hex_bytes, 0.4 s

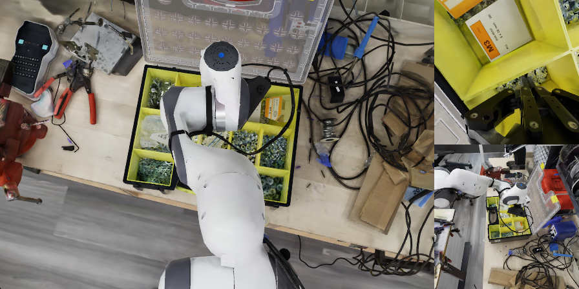R 6 1200 360, 0 100 0, -58 -1 -82, 4. Camera 1247, 0 98 21, 100 0 0

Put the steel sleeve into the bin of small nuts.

8028037F2800800800FFF
